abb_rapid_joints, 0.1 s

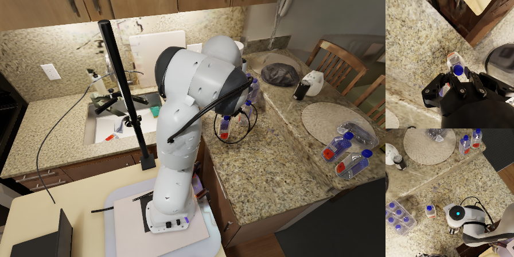R joints -27 6 69 -136 -8 139 11, 367 342 61, 0 0 -100, -62 79 0, 39. Camera -39 -301 827, 20 62 -76, 95 -31 0
MoveAbsJ [-26.5,6.0,69.1,-136.1,-7.6,139.0,11.1], vmax, fine, tool0;
g_MoveTo 38.9;

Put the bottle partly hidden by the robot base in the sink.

MoveAbsJ [-26.5,6.1,69.1,-136.2,-7.9,139.1,11.3], vmax, fine, tool0;
g_MoveTo 38.3;
